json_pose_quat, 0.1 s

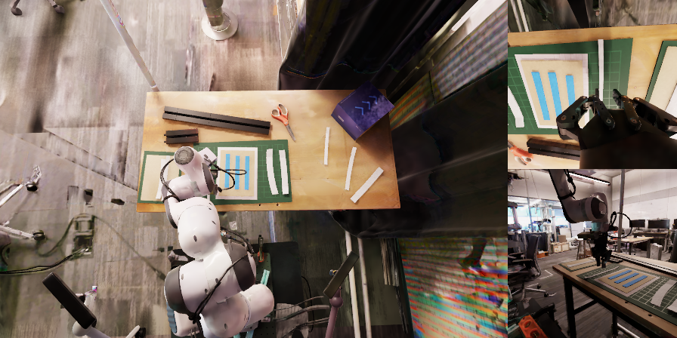R 498 148 46, -2 -2 -100, 6 100 -2, 32. Camera 225 -60 1308, 24 -1 -97, -3 -100 0
{"arm": {"position": [0.498, 0.148, 0.046], "rotation": [0.007, -0.029, -1.000, 0.008], "gripper": 0.032}}

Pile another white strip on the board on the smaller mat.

{"arm": {"position": [0.500, 0.138, 0.042], "rotation": [0.002, -0.020, -1.000, 0.000]}}
